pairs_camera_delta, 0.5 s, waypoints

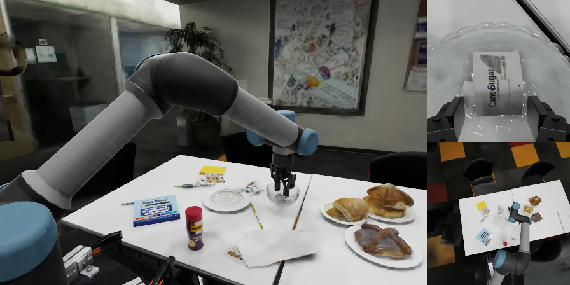R 259 182 1008, 4 96 29, 34 26 -90, 49. Camera 517, -3 -96 -28

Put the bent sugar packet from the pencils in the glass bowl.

position x=-3 y=-22 z=-7 rotation rx=+0.0 ry=+0.0 rz=-0.1 grip=-1
